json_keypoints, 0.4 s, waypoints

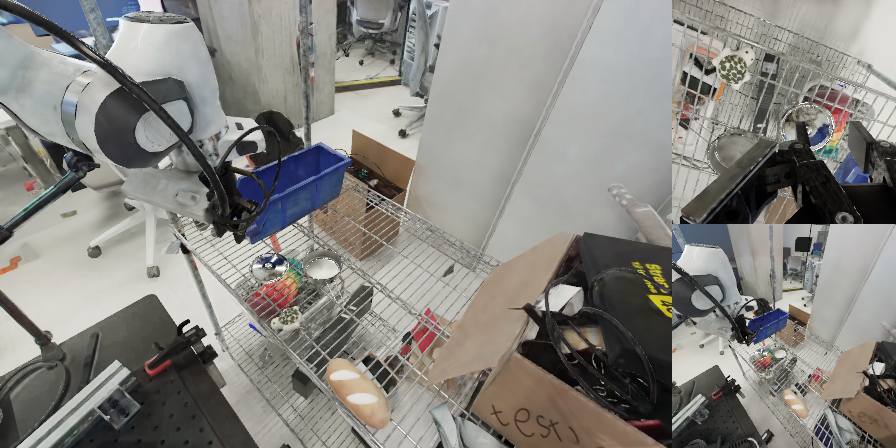R 476 190 211, 7 4 -100, -45 89 0, 36. Camera 318 -260 636, 51 54 -67, 75 -66 3
{"arm": {"points": [467.0, 185.3, 330.5, 488.6, 164.9, 210.9, 463.3, 215.3, 211.0]}}

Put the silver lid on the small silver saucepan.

{"arm": {"points": [564.1, 242.4, 184.0, 583.8, 221.6, 64.0, 544.2, 263.1, 64.0]}}
